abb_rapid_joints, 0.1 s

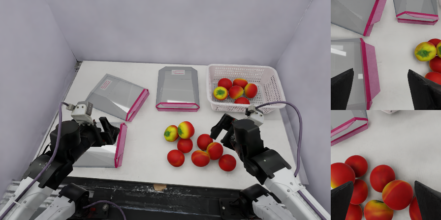R joints 24 39 30 -26 18 40, 241 -232 147, 83 2 -56, -24 -89 -39, 91. L joints -23 32 33 -25 -5 -22, 233 203 198, 87 -29 -41, -16 -94 31, 79. Camera -129 -27 838, 57 3 -82, 1 -100 -3
T_ROB_R: MoveAbsJ [24.0,38.9,30.0,-26.4,18.1,40.3], vmax, fine, tool0;
T_ROB_R: g_MoveTo 91.0;
T_ROB_L: MoveAbsJ [-23.0,32.3,33.1,-24.5,-4.8,-21.9], vmax, fine, tool0;
T_ROB_L: g_MoveTo 78.8;

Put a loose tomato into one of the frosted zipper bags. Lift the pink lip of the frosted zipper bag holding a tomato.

T_ROB_R: MoveAbsJ [36.3,53.2,40.9,-32.5,30.1,54.8], vmax, fine, tool0;
T_ROB_L: MoveAbsJ [-35.2,35.2,33.2,-25.7,-22.1,-21.2], vmax, fine, tool0;
T_ROB_L: g_MoveTo 64.6;
